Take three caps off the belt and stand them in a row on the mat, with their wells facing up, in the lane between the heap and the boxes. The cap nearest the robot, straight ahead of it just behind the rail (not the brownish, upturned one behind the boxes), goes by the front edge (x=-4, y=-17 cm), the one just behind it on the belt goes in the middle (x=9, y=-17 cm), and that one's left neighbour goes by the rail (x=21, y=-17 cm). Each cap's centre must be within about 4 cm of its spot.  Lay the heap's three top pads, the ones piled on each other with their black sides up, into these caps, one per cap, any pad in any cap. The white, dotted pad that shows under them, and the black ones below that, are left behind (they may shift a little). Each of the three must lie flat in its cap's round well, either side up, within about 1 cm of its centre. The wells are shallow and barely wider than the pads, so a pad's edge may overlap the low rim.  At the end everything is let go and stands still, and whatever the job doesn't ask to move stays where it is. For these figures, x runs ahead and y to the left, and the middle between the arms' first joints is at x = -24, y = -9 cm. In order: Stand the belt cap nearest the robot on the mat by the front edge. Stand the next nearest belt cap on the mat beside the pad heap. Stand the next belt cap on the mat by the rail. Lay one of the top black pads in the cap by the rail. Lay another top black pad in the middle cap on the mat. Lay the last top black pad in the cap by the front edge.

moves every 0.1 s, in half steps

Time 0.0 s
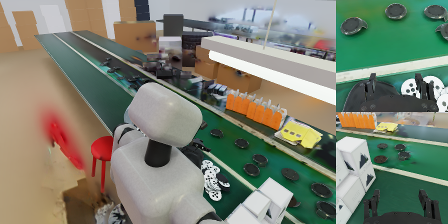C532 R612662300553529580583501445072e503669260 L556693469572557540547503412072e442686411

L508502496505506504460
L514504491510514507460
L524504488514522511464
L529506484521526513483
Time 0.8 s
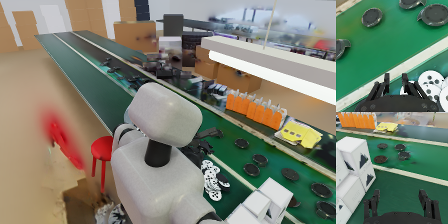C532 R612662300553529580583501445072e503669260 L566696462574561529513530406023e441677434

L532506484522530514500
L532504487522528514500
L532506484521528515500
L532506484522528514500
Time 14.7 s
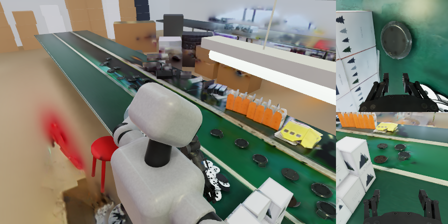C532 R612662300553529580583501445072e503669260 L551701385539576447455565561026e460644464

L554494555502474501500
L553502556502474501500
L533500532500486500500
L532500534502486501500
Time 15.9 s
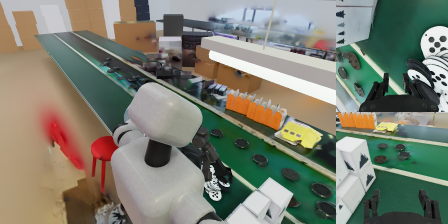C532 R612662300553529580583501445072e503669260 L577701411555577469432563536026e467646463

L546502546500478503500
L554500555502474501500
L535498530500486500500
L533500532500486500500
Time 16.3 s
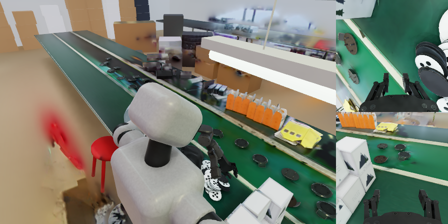C532 R612662300553529580583501445072e503669260 L585702419558578477427563526026e471647462

L544502545500478503500
L552500554500474503500
L535498533500484500500
L533500532500484500500
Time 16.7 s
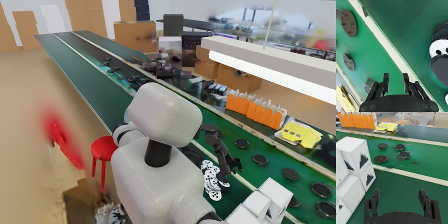C532 R612662300553529580583501445072e503669260 L593702428560579486423562515026e477647461

L544502545500480503500
L552500554500476503500
L536498536502484501500
L533500532502484501500
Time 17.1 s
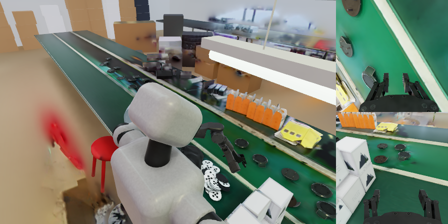C532 R612662300553529580583501445072e503669260 L601702437560580495421561505026e483648458

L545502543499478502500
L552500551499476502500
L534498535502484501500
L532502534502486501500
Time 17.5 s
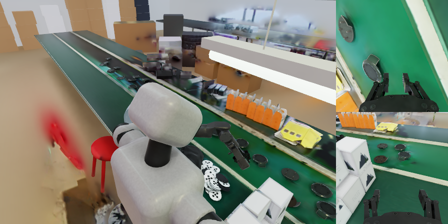C532 R612662300553529580583501445072e503669260 L610703445560580503420560494026e491648455

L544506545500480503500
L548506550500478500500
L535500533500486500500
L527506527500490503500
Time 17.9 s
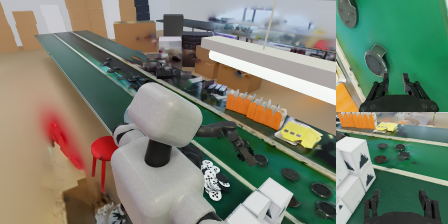C532 R612662300553529580583501445072e503669260 L617704453558581510421559484026e499647450

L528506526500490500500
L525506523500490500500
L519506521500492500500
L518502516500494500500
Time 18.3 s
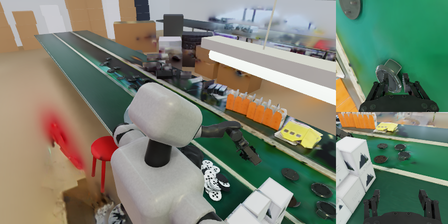C532 R612662300553529580583501445072e503669260 L622706457557581514422559479026e504646447

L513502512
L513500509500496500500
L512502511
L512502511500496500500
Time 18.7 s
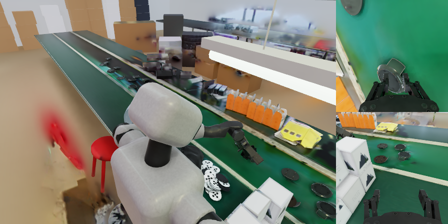C532 R612662300553529580583501445072e503669260 L624707460557581516422559477026e507645445

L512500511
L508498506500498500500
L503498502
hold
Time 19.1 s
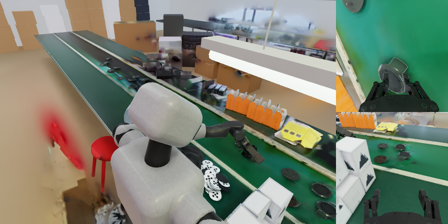C532 R612662300553529580583501445072e503669260 L625707461556581516423559476026e508644444

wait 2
L490490510500496500500
L477482518
L473490520500496500500
L477504518
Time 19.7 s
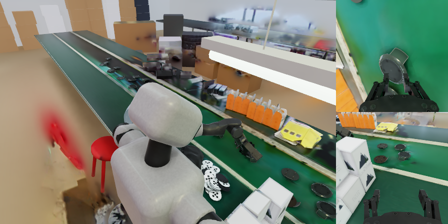C532 R612662300553529580583501445072e503669260 L622704464556581519424559474026e505644447

L478514509499498502500
L481512509500496500500
L485510507
L485508507
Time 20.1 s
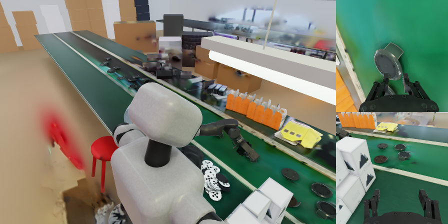C532 R612662300553529580583501445072e503669260 L619706466556581520424559473026e502646449

L487508508
L487508508499498502500
L489508504
L494506501
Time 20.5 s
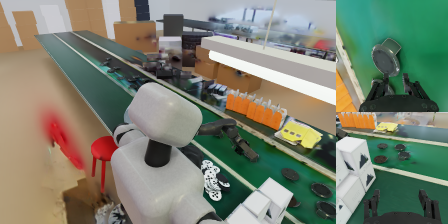C532 R612662300553529580583501445072e503669260 L617706468556581520424559472026e500646450

L497506498
L497504498
L497504498
L497504498
L497504498
hold
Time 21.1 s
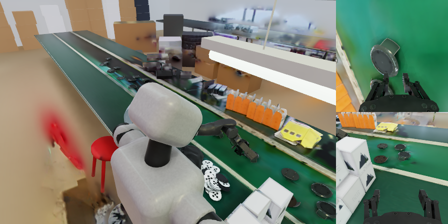C532 R612662300553529580583501445072e503669260 L616707468555581520424559472026e500646450

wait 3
L504504501
L506510502
L509512502
L506510502
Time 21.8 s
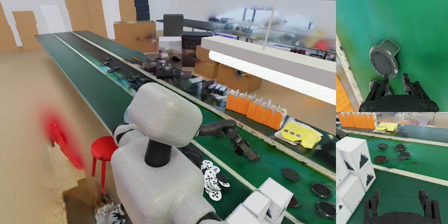C532 R612662300553529580583501445072e503669260 L617709468555581520424559471026e501647449

L506510502
L507512500
L507512500
L507512500
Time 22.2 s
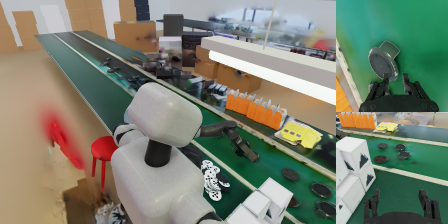C532 R612662300553529580583501445072e503669260 L619711469555581520424559471026e503647447

L508512503
L506510502
L506508502
L508510503
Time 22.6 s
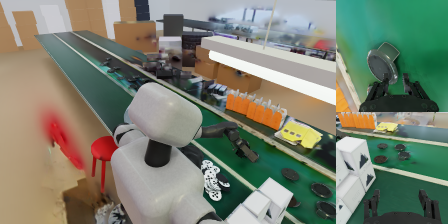C532 R612662300553529580583501445072e503669260 L620713469555581520424558471026e504647446

L508510503
L508508503
L506504502
L503502502
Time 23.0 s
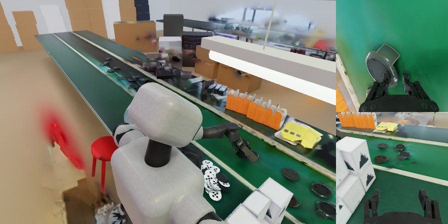C532 R612662300553529580583501445072e503669260 L621714469555581520424558471026e506647444

L502504501
L500500500
hold
hold
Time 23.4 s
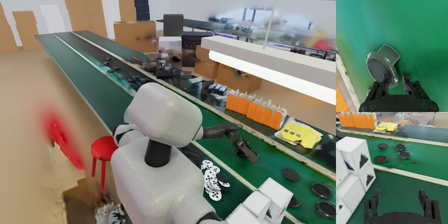C532 R612662300553529580583501445072e503669260 L621714469555581520424559471026e506647444

hold
hold
L502502501500500500494
L502502501500500500494
L502502501500500500489
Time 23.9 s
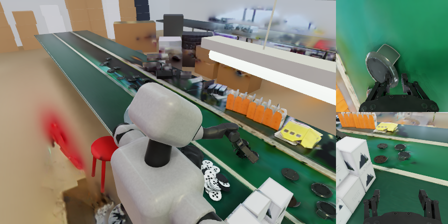C532 R612662300553529580583501445072e503669260 L621715470555581520424559471020e506647444

L501500498500500500489
L501502498500500500490
L498502499500500500491
L498502499500500500492
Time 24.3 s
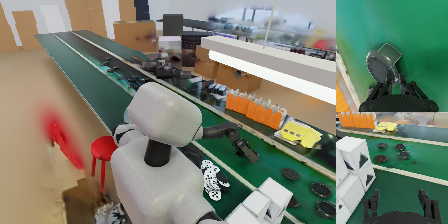C532 R612662300553529580583501445072e503669260 L621714470556581520425559472014e506647444

L500504497499500502492
L498504499499500502495
L498504499499500502504
L498504499
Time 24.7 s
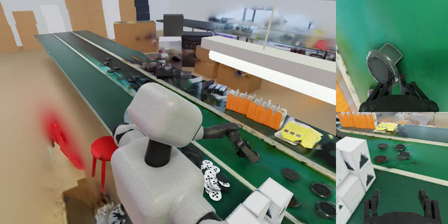C532 R612662300553529580583501445072e503669260 L621714470555581520424559472013e506647444

L498504499
L498494499
L498486499
L496456495
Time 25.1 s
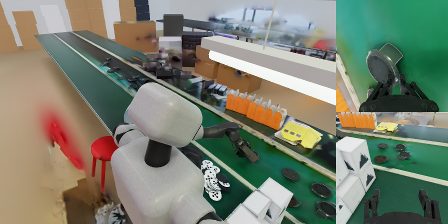C532 R612662300553529580583501445072e503669260 L620713469554582519423557471013e506646445

L498428493
L505442496
L507474500
L503494502
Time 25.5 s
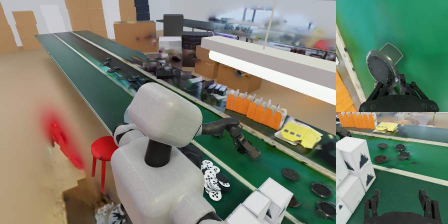C532 R612662300553529580583501445072e503669260 L620705468555582519424558471013e504644447

L503494502
L503494502
L503494502
L503494502
L502496504
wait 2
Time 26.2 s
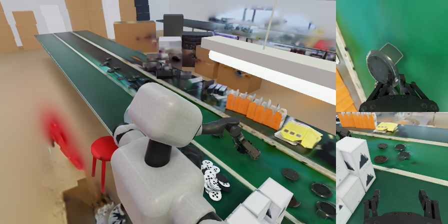C532 R612662300553529580583501445072e503669260 L620705468555581520424558471013e504644448

hold
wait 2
L489488482500504500490
L474476464500506500490
L464482448500510500490
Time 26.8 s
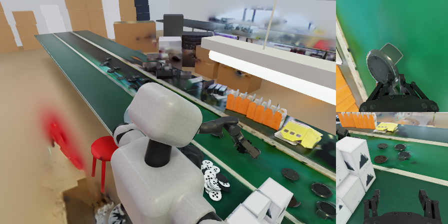C532 R612662300553529580583501445072e503669260 L617701464556581518424559473013e500644450

L459490440500514500490
L458494439500516503490
L455498440500518503490
L455500440502518501490
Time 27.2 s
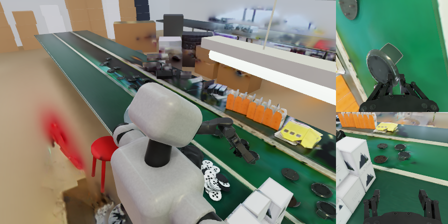C532 R612662300553529580583501445072e503669260 L609699452557581512421558482013e492646455

L454506441500518503490
L456506438500518503490
L455506437500518503490
L455506437499518502490
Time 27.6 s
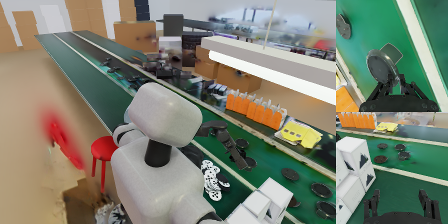C532 R612662300553529580583501445072e503669260 L601699440558582505419558492013e486647458

L454506441499518502490
L453508438500520503490
L455508437500520503490
L453506438500518503490
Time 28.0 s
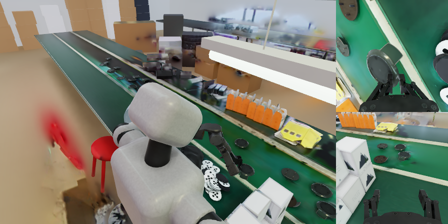C532 R612662300553529580583501445072e503669260 L592699428557582497418557503013e480648459

L452506440500518503490
L455506440500518503490
L455506440500520503490
L455504437500520503490e486490509
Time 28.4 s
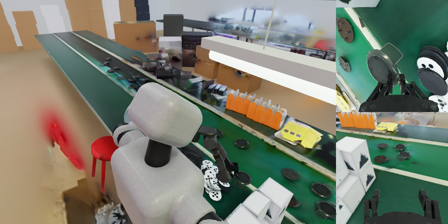C532 R612662300553529580583501445072e503669260 L584699416555583490418556514013e477648460

L452506440500518503490e488490509
L455502442502518501490
L455504440502518501490
L455506440502518501490
